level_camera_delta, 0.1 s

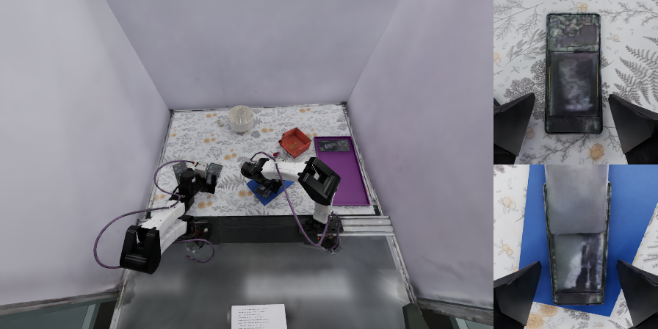R 55 917 402, 32 85 42, 79 0 -61, 93. L -266 919 421, 25 58 77, 95 0 -31, 93. Camera 952, -5 87 48, 100 6 0

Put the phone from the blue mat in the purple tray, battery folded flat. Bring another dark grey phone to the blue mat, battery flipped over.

R499511501500501499499 L499512492498500500501
